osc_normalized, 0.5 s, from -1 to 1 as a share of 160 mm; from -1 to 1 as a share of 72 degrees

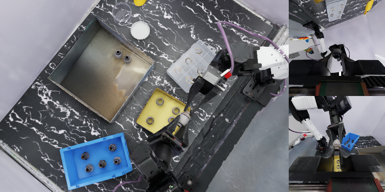R 198 36 305, -3 100 9, 100 3 -3, 18. L 198 87 296, 16 -79 -59, 95 -4 31, 31. Camera 274 166 1027, 8 -11 -99, -80 -59 0

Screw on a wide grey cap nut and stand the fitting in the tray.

[0.021, -0.003, -0.018, 0.013, -0.081, -0.022, 1.00, 0.001, -0.003, -0.004, 0.000, 0.001, -0.002, 1.00]
